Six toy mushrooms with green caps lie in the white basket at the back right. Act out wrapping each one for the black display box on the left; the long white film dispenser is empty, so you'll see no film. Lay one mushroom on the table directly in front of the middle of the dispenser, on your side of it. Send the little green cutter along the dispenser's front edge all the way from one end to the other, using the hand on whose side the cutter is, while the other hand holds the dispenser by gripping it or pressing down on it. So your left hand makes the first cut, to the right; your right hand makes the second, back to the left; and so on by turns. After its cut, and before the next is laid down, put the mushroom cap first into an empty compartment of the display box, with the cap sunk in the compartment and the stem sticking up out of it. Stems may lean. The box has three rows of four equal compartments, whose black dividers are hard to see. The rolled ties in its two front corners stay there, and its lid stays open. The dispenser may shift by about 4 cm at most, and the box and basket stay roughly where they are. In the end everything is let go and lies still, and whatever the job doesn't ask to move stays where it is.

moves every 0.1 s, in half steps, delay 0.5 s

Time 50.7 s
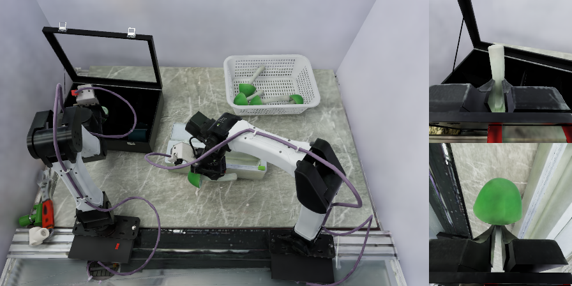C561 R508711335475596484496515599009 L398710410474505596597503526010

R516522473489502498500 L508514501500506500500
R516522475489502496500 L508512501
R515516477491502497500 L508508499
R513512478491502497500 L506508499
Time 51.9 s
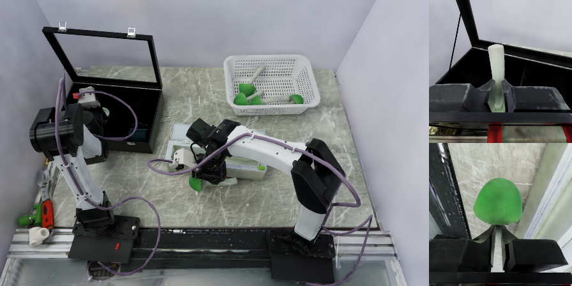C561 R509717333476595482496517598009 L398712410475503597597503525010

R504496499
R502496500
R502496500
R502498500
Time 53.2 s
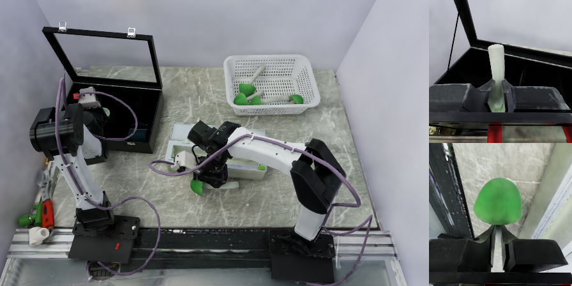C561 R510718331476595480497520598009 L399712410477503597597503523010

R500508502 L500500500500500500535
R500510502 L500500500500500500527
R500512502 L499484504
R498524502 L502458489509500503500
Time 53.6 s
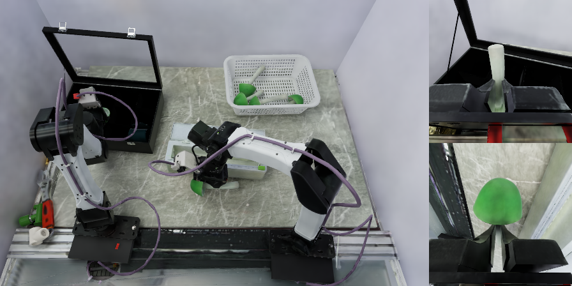C561 R510718331476595480497520598009 L399712410477503597597503523010

R499536504 L507442470511500502500
R497546507 L513424453511500502500
R491548509 L513408453512500502500
R488544512 L509416464511500502500
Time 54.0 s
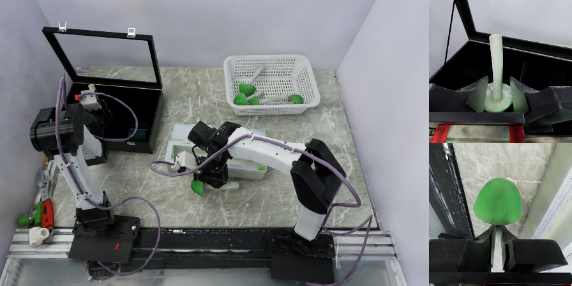C561 R511718331477595479497521598009 L399716409477508597597503523044

R487540510 L507438468506500501500
R489540510 L506462473
R491538507 L506474475
R493536507 L505472479
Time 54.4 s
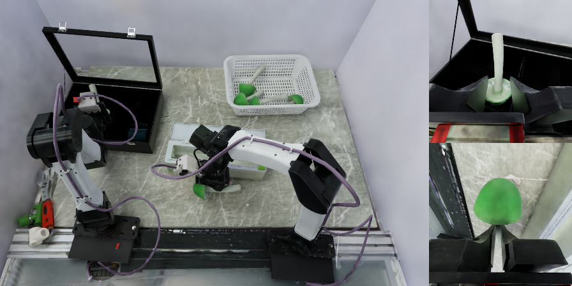C561 R512722329478595478497522598009 L400712404477508597597503523044

R493534507 L503472481
R495532507 L503474483
R495532507 L504474485
R497532505 L504474487
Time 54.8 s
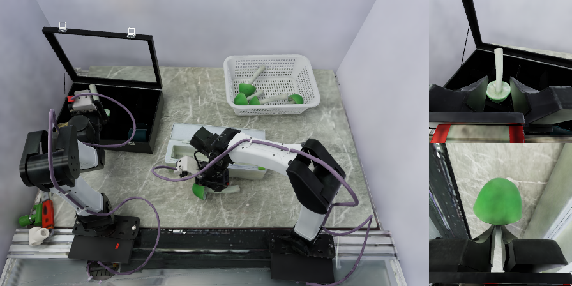C561 R511724330476595480497520598009 L402703399477504597597503523044

R497532505 L504470487
R497530505 L502474489
R497528505 L503480491
R497526505 L501484496
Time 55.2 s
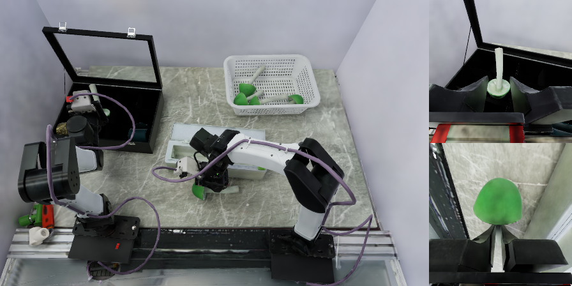C561 R511726330476595480496520598009 L402700396477506597597503523044

R497526505 L502486498
R499522504 L500482498506500501500
R498514502 L500480498507500503500
R498504502 L500480498506500501500
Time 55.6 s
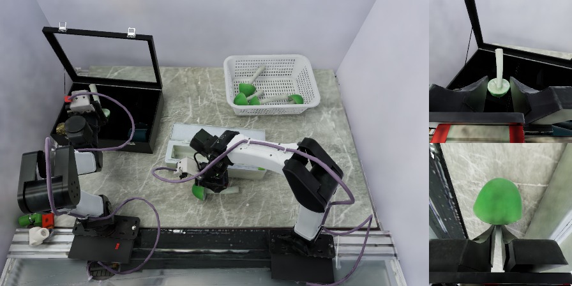C561 R511727330476595480496520598009 L403698395477506597597503523044

L500482500506500501500
L500490500
hold
hold
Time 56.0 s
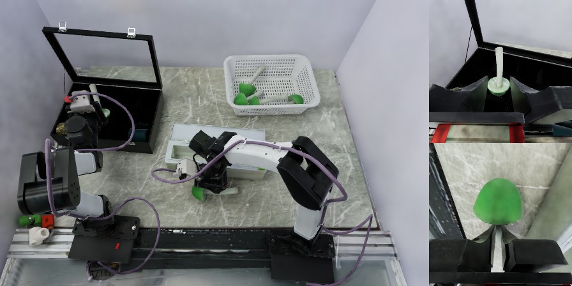C561 R511730330477595479497521598009 L403699394477507597597503523044

hold
R502500500500500500540 L520490497487506494500
R502498500500500500540 L540482494474512488500
R502498500500500500530 L557476489463518482500
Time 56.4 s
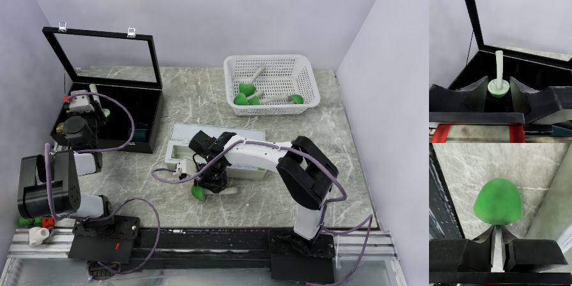C561 R510730331476595479497520598009 L403697394477504597597503523044

L567478491454520479500
R514472496497500494500 L572520484441524475500
R525446490494498491500 L577556476433524472500
R524424496495498493500 L580566467433526472500
R513402508 L581552463437526472500
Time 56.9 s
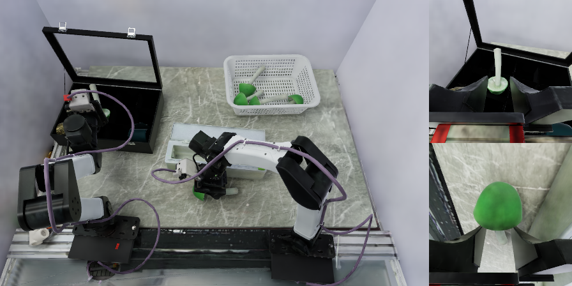C561 R510730331476595479497520598047 L405694393479508597598502521044

R507392519505500507500 L583534463443526473500
R508390523508500513500 L583524465445524472500
R516398524511500519500 L583524465445524474500
R520404527512498524500 L583524465445524474500
